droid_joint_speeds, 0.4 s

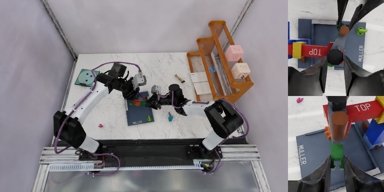R joints 33 94 39 34 -46 -16, 268 14 110, 14 96 -24, 99 -14 0, 20. L joints -27 86 77 -50 34 41, 277 78 192, 13 -69 -71, -98 -20 2, 25. Camera -167 28 953, 50 0 -87, -1 -100 -1

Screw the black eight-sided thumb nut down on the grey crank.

[0.00, 0.00, 0.00, 0.00, 0.00, 0.00, 1.00, 0.07, 0.33, 0.40, -0.58, 0.24, 0.83, 1.00]
